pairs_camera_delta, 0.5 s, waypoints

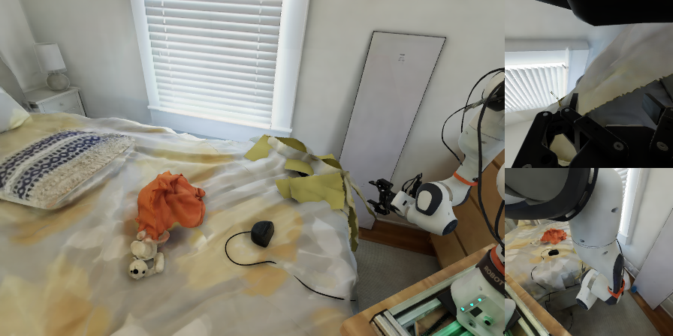R 524 103 1183, -40 -28 87, 6 94 34, 88. Camera 712, 4 -83 -56

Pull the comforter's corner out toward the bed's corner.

position x=-11 y=+21 z=+14 rotation rx=+0.3 ry=+0.4 rz=-0.5 grip=+1
